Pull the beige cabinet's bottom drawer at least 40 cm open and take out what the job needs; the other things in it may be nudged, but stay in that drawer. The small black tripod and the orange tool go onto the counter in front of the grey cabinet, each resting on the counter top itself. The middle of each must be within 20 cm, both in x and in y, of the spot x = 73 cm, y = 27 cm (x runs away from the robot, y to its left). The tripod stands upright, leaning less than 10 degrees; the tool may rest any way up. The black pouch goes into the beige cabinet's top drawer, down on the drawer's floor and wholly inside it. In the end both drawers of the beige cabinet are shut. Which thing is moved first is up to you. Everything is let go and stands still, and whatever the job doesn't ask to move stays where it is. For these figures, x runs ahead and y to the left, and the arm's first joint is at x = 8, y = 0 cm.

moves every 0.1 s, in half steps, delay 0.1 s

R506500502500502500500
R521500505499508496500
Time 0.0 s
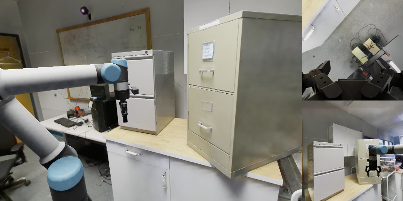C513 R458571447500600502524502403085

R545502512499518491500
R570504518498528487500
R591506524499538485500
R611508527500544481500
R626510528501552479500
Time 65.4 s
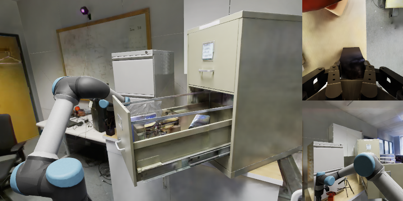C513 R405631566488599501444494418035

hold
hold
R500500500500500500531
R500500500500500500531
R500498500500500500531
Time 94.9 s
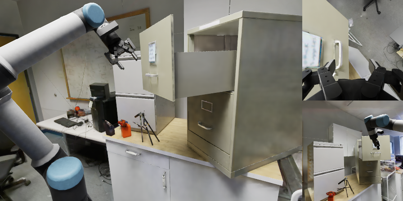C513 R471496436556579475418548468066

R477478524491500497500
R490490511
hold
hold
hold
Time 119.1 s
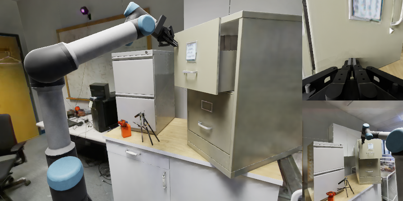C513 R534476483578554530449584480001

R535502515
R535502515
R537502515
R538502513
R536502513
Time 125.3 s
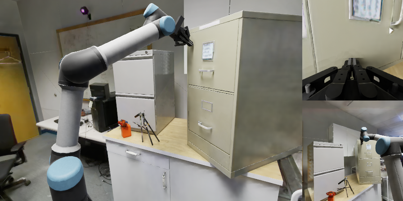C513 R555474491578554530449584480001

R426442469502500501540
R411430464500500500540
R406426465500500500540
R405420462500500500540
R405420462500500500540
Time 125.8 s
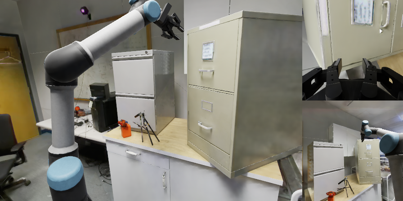C513 R536459483578555530449584480054

R418430467500500500531
R432442471500500500518
R463466485501500498505
R484484492
R496496499
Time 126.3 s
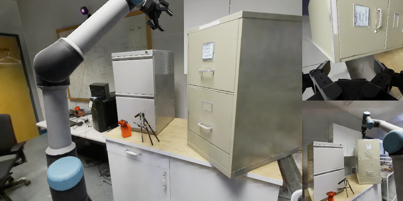C513 R523449478578555530449584480085

R496496499
hold
hold
hold
hold
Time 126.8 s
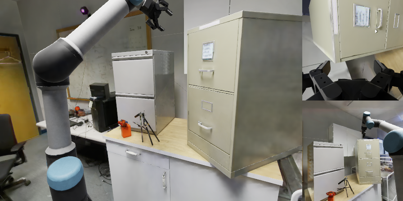C513 R523448478578554530449584480085

hold
hold
hold
hold
hold
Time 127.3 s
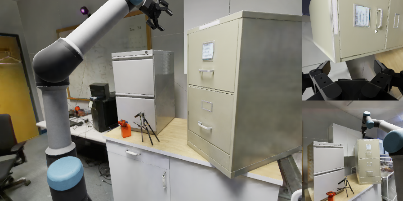C513 R523448478578554530449584480085

hold
hold
hold
hold
hold
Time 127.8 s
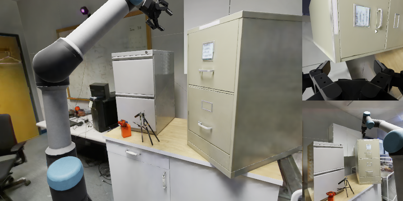C513 R523448478578554530449584480085

done
